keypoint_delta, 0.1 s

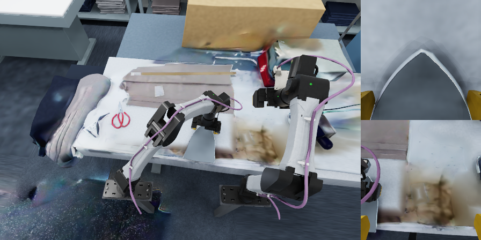R 331 610 430, 4 88 47, 100 -2 -4, 93. L 120 905 465, -2 100 -2, 97 2 -23, 84. Camera 926, 0 87 50, 100 0 0

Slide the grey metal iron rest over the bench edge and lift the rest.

R500500500 L502500498492500504511501502
